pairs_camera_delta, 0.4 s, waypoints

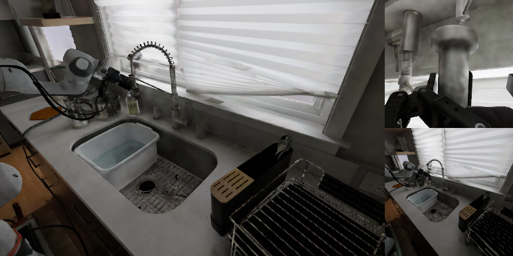R -291 -216 1037, 80 34 48, -29 -49 82, 84. Camera 560, -2 -85 -52

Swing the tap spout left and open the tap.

position x=-9 y=-12 z=+4 rotation rx=+0.4 ry=-0.4 rz=+0.3
